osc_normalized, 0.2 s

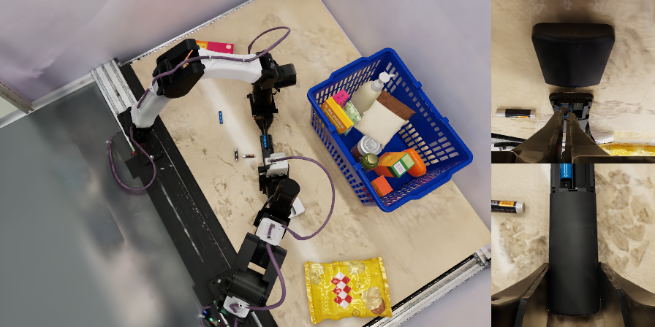R 304 -11 19, 35 80 -48, 92 -40 0, 38. L 353 115 31, -15 -31 -94, 92 -40 -2, 3. Camera 104 -206 1184, 12 21 -97, 86 -51 -1

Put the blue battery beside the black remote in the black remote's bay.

[0.000, 0.000, 0.000, 0.000, 0.000, 0.000, 1.00, -0.018, -0.026, -0.005, -0.016, 0.012, 0.003, 0.92]
